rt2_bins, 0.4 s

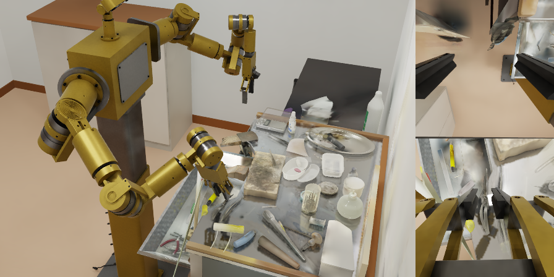R 465 -222 57, 8 43 -90, 98 -18 0, 23. L 353 481 39, 2 -1 -100, -1 -100 1, 91. Camera 867 -1473 1190, -28 78 -56, 94 34 0

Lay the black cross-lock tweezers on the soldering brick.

0 130 141 103 130 133 130 198 128 128 128 128 128 128 0
